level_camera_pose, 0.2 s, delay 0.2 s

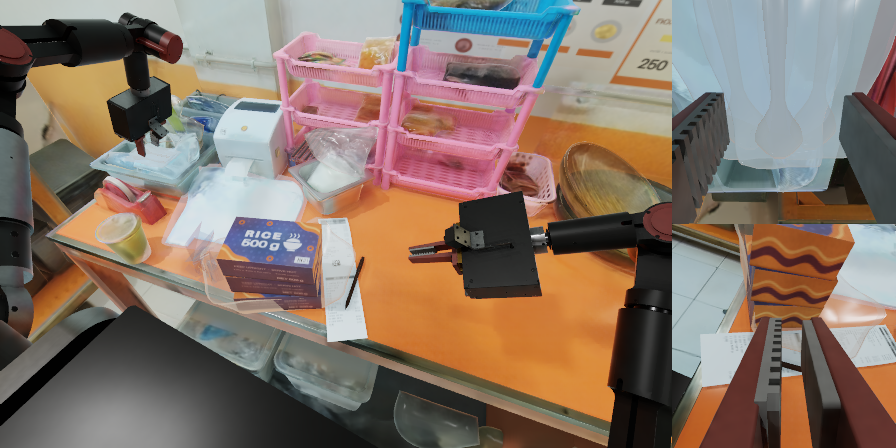R 131 402 323, -84 48 24, 14 -24 96, 7. L -484 450 719, -33 94 11, -33 0 -95, 42. Base. Head 27 46. Camera 608, 0 72 70, 100 0 0
R533601331416548524514476596007 L379612430467594511467500405042 B500500500 E500500

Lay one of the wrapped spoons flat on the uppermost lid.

R533600331416548524514476596008 L380616430467594511467500405039 E499500
